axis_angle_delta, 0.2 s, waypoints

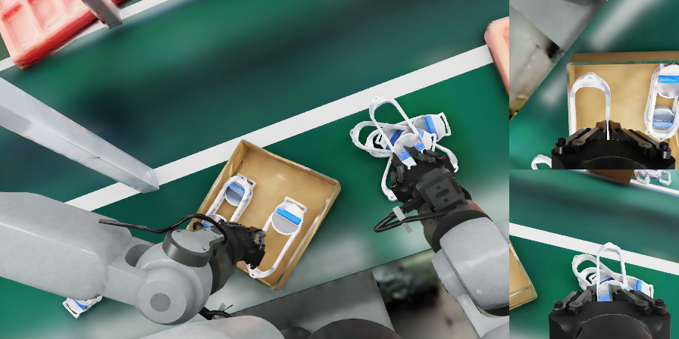R 278 -380 104, 69 0 -73, 19 -97 18, 19. L 227 -109 92, 23 -25 -94, 75 66 0, 5. Camera 70 -241 865, 33 14 -93, -28 -93 -23

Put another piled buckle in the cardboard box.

right position: 0.8 0.1 -0.6; rotation: -0.10 0.00 -0.99 0.5; gripper: 2.0
left position: 0.0 -0.2 -1.0; rotation: -0.91 -0.07 0.40 1.2; gripper: 0.0
